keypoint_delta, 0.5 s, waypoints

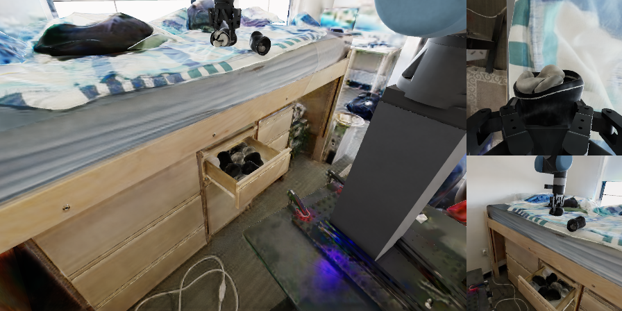R -29 140 935, 2 100 -2, -77 3 64, 57. Camera 168, 1 59 81, 100 -2 0

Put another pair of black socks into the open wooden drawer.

R636507358508489510556498429
